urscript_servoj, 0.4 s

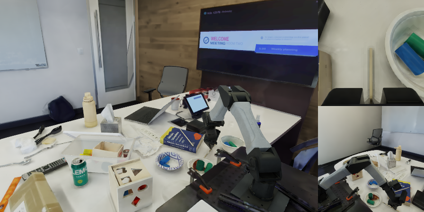R joints -38 149 92 -4 23 34, 377 -352 18, 10 -58 -81, -98 -19 1, 3. Camera -100 571 642, 67 -65 -34, -69 -72 3
servoj([-0.6666, 2.6089, 1.6078, -0.0655, 0.4056, 0.5981])
rq_move(244)

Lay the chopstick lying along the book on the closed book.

servoj([-0.6160, 2.4052, 1.6219, -0.2520, 0.3775, 0.5504])
rq_move(255)
